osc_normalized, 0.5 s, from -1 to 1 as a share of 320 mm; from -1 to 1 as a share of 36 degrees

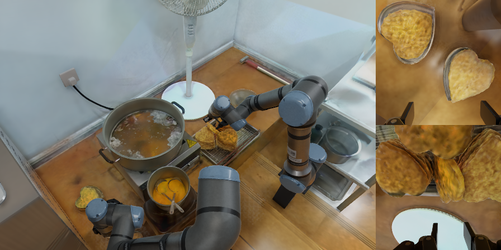R 568 -272 195, 39 -24 -89, 12 97 -21, 37. L 390 529 195, 0 0 -100, -78 -63 0, 87. Camera -78 540 1390, 45 -44 -78, -69 -72 0

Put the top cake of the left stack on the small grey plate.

[-0.002, 0.004, -0.053, -0.001, 0.002, -0.013, 0.14, 0.000, 0.000, 0.000, 0.000, 0.000, 0.000, -0.99]
